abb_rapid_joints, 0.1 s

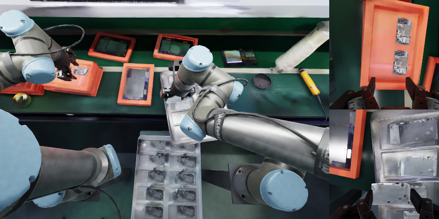R joints -34 -95 -127 -39 95 49, 359 -31 86, 5 17 -98, 13 -98 -16, 73. L joints -64 -88 -126 -47 88 -63, 473 429 128, 17 5 -98, 98 -4 17, 63. Camera 64 5 751, 34 1 -94, 1 -100 0
T_ROB_R: MoveAbsJ [-34.0,-94.9,-126.5,-39.0,94.5,48.6], vmax, fine, tool0;
T_ROB_R: g_MoveTo 73.5;
T_ROB_L: MoveAbsJ [-64.3,-88.5,-125.5,-47.1,87.9,-62.8], vmax, fine, tool0;
T_ROB_L: g_MoveTo 62.7;

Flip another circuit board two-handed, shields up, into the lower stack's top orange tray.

T_ROB_R: MoveAbsJ [-34.3,-96.4,-125.6,-36.6,96.2,49.0], vmax, fine, tool0;
T_ROB_R: g_MoveTo 62.9;
T_ROB_L: MoveAbsJ [-57.8,-86.7,-123.5,-57.3,77.6,-56.8], vmax, fine, tool0;
T_ROB_L: g_MoveTo 62.0;
